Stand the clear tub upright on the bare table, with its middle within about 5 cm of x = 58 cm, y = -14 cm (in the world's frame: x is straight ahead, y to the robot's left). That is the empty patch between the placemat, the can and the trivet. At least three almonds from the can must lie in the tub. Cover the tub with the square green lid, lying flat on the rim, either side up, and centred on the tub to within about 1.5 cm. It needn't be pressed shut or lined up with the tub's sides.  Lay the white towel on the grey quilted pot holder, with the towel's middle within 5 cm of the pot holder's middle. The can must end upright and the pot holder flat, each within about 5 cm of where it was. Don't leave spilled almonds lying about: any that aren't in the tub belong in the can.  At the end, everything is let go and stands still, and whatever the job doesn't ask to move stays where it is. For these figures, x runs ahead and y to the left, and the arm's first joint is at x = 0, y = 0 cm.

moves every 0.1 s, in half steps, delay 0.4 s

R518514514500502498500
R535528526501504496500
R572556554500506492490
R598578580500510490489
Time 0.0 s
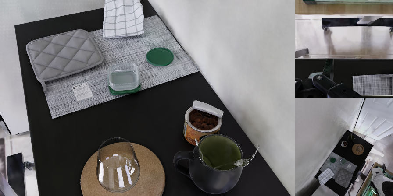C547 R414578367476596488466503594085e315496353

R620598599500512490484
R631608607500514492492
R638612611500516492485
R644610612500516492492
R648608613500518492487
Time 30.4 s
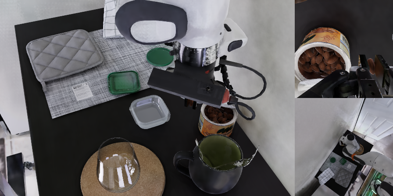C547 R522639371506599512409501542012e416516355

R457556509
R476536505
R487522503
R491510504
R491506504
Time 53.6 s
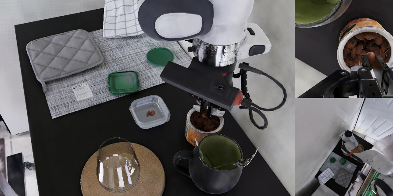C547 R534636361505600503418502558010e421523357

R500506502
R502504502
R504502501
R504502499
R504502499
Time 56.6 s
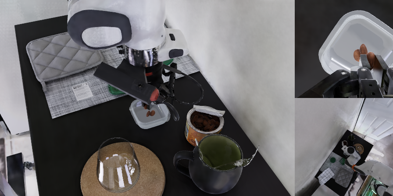C547 R502652379504600505419500558010e411510362

R502500498500500500521
R502500500502500500521
R502500500502500500520
R502500500502500500513
hold
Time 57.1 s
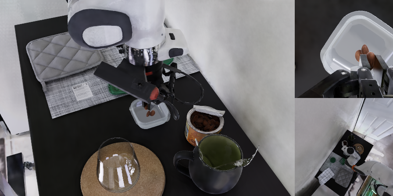C547 R502652379505600504419501558010e412510362

hold
hold
hold
hold
hold
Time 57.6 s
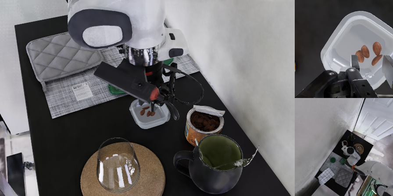C547 R502652379505600504419501558031e412510362

R499500506
R499500506
R499498504
hold
hold
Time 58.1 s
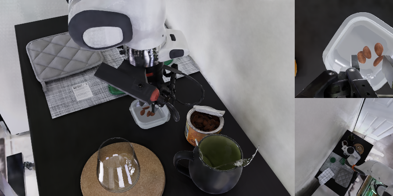C547 R502652378505600504419501559031e412511362

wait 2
R495474503500498500500
R493448505500496500500
R466422528498476502500
R434402550493456503500
R396422576491434504500
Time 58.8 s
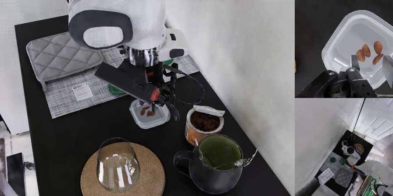C547 R502652379505600505419501558031e411510362

R367452591489420504500
R354482590487416505500
R355500580485416503500
R382504557485432501500
R410500538488446498500
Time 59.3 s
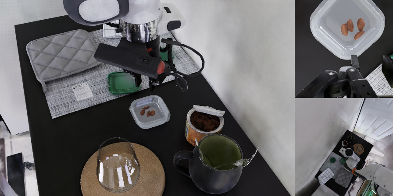C547 R496640392503600507406501533031e405504364

R447494511491466496500
R471492494493480494500
R485492485493490494500
R489492483493494494500
R489492483493496494500
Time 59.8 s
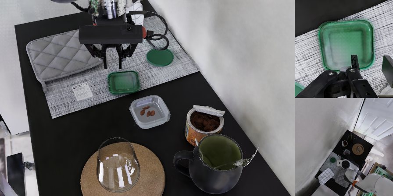C547 R476642407498600503400498493031e398499368

R489492483495496495500
R491494486495498495500
R492494488
R495496493
hold
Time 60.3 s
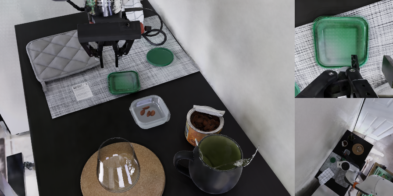C547 R475642406499600501401499489031e397498369

hold
R503502505
R504504503
R504504503
R504504501
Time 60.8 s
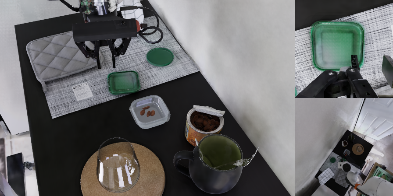C547 R474640405501600500401500487031e395497369

R504504501
R504504503
R504504503
R504504503
R501528504502496500500
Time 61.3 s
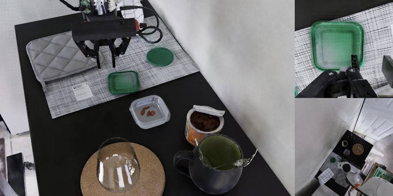C547 R474640405501600499401501488031e396498369

R500554508502492500500
R498576508502492500500
R499590506502494502500
R501580506
R505564505
R509546504
R511534504
R511520504
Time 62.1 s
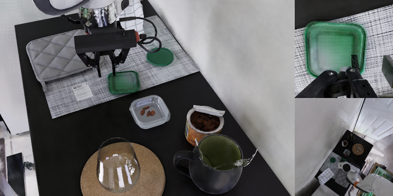C547 R473652405501600500401501484031e401502369

R511510504
R509504504
R510500502
R508500502
R506500501
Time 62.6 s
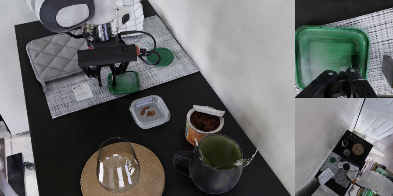C547 R473658405500600500401500484031e407506370

R506502501
hold
hold
hold
hold
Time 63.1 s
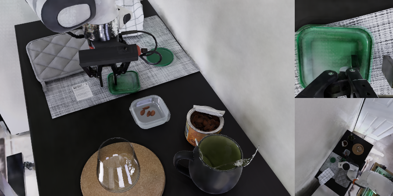C547 R474658406500600500401500484031e407506370

R498498500498500500469
R498498500498500500469
R498498500500500500471
R495500497500500502480
R495500497500500502486
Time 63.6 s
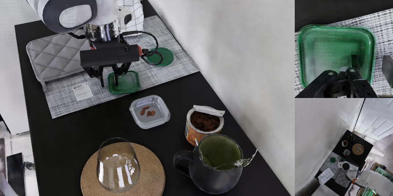C547 R474659406501600500401501484028e407507370

R495500497500500502486
R495500497500500502486
R495500497
R495500497
R495500497
R495500497
R495500497
R495500497
R495500497
R495500497
R496500497
R496500497
R496500499
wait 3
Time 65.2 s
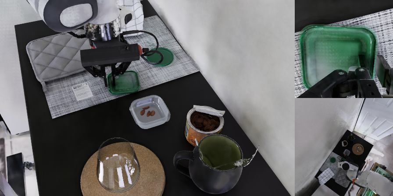C547 R474658406500600499401500484014e407506370

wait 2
R498476500
R498452502
R512418482500496498490
R532388466501492496490
R562402421501486494490
R584430383502480492490
R598462363502478492490
R604486364501476494490
R595496397503480496490
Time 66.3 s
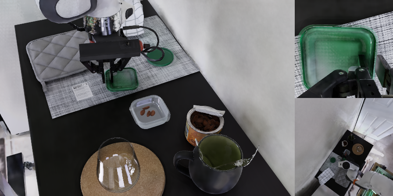C547 R475649400497600500402497483014e403503366

R586500430503484496490
R568502469501488496490
R552502495501492494490
R542498507501494494490
R537496508499496494490
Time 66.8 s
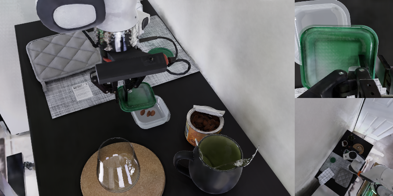C547 R487644375498600499404498471014e401501358

R537494508499496494490
R537494508499496494490
R531496507
R522500503
R513502499
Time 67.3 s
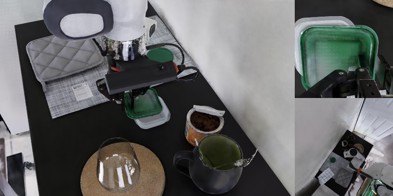C547 R489645373498600500405498469014e403503356

R505504495
R501502494
R501500496
hold
hold
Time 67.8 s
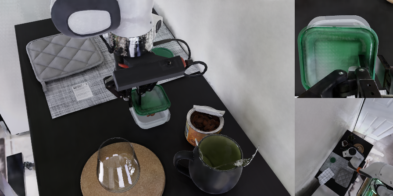C547 R493644374500600500405500468014e404504357

hold
hold
R500510498
R499520496500498500490
R501528496
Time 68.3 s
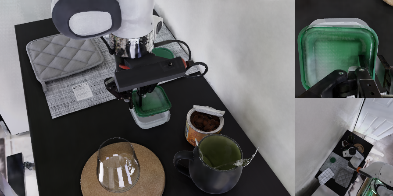C547 R493645374500600500405500467014e405505356

R500534498502496498490
R502532500
R502528500
R502518500
R504510501
R504504501
R504502501
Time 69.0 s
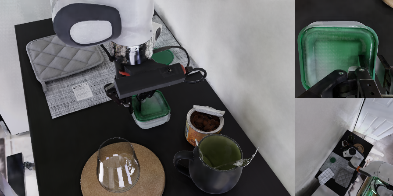C547 R493649373500600500406500466014e406506356

R504502501
hold
R502502502500500500514
R502502500500500500513
R502502500500500500513
R502500500500500500506
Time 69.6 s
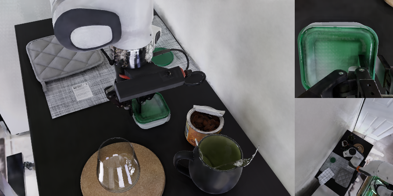C547 R493650373501600500406500466014e407507356

hold
hold
hold
hold
R498474502
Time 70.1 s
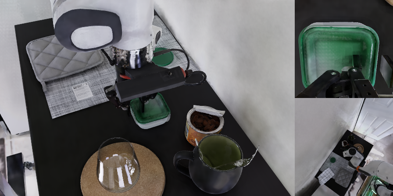C547 R493650373501600500406501465027e407506356

R497448504
R486414540500504502500
R469388577500508502500
R448402632501512504500
R430428667499518504500
R414462686499522506500
R407484689498524508500
R411492682498524508500
R418492675499524506500
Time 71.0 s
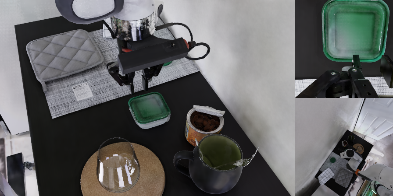C547 R494637388504600500406504467027e402502361

R425492670497524505500
R432492670497524505500
R439494673497524505500
R444498678497524505500
R449502673497522505500
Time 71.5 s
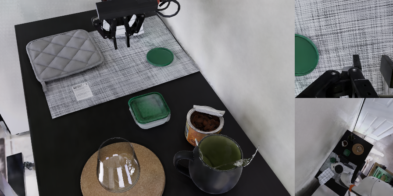C547 R480636427502600501403503476027e400501374

R454504668495522505500
R466504632495520505500
R477504601495518503500
R493502554495514503500
R502500519495510503500
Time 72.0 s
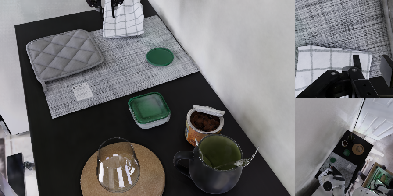C547 R469635462502600502401502486027e401505386

R507498497495508503500
R504496491495508503500
R500496490495508503500
R496496491495506503500
R497496493496506501500
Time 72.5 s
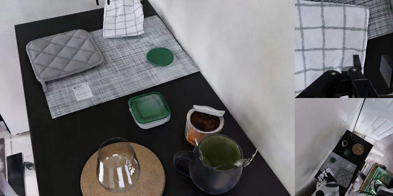C547 R466636475501600502400502491027e403509393

R496496497
R496498499
R496498501
R496498501
hold
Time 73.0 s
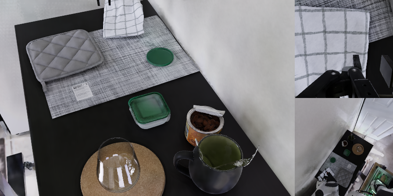C547 R466635474501600500400501494027e403509393

hold
hold
hold
hold
R496514518500498500500
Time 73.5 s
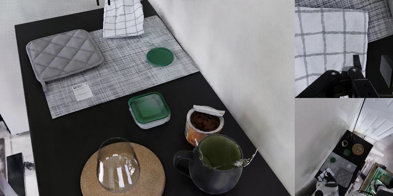C547 R466635474501600499400501494027e403509393

R493528535
R488558565500496500500
R487584591500494500500
R491598580
R500604557
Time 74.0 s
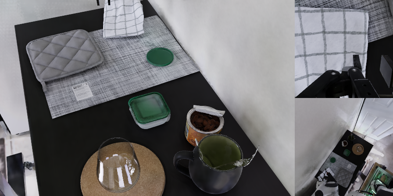C547 R466636475501600499400501494027e404511394

R511590533
R521572519
R521550515
R519536514505500495500
R515524515503500495500
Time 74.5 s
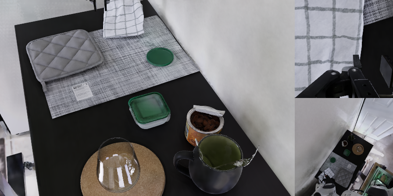C547 R461650485499600498400498491027e409519400

R513516517503500495500
R511510515503500495500
R511508515503498495500
R510508512503498495500
R510510512503498495500
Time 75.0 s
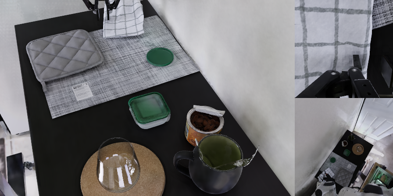C547 R462656485498600498400498492027e411524402

R506510509503498496472
R505508507502500498472
R503504505500500498475
R500504502500500500484
R500502502500500500491
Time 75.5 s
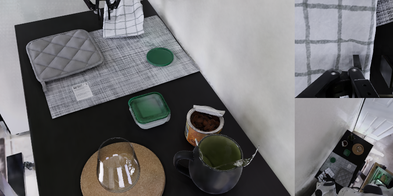C547 R463657486500600499400500491024e411525403

R500500502502500500491
R500500502502500500491
hold
hold
hold
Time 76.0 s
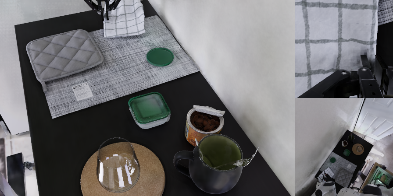C547 R464657487501600499400501491009e411525404

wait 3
R498494498
R498488498
R498484498
R498478498
R498478498
R496480497
R497482495
R495482495
R495482495
R495482495
